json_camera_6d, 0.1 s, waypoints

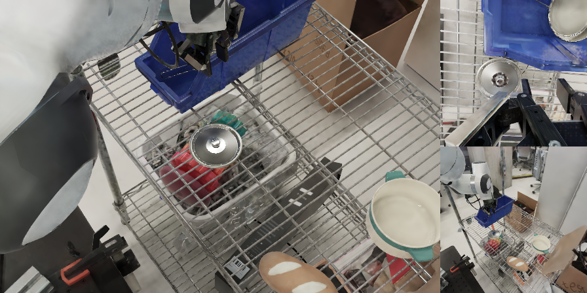R -10 -143 965, 8 49 87, 70 -65 30, 36. Camera 892, 0 -53 -85
{"arm": {"position": [-0.010, -0.143, 0.965], "rotation": [-0.712, -0.581, 0.394, 0.697, -0.650, 0.302], "gripper": 0.036}}

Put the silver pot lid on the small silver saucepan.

{"arm": {"position": [-0.011, -0.097, 0.950], "rotation": [-0.683, -0.626, 0.378, 0.729, -0.621, 0.288], "gripper": 0.036}}
